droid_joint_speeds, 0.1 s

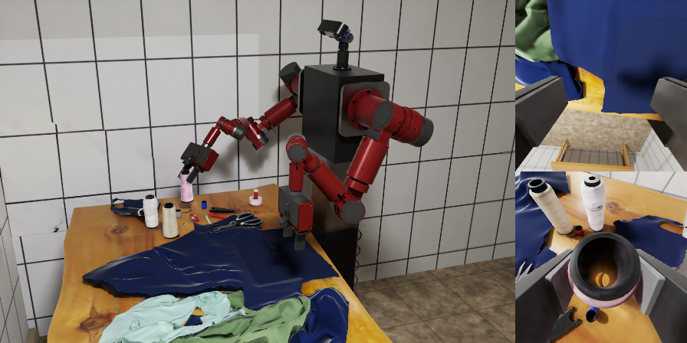R joints 143 -78 28 81 26 -61 -144, 566 -221 150, 64 30 -71, 42 -91 0, 45. L joints -114 -89 106 -116 -11 138 -23, 379 438 162, 1 0 -100, 1 -100 0, 78. Camera 945 1678 875, -32 -88 -34, -94 34 0

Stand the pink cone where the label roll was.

[0.29, -0.61, -0.21, -0.55, -0.08, -0.04, 0.23, 0.48, 0.00, 0.00, 0.00, 0.00, 0.00, 0.00, 0.00, 0.01]
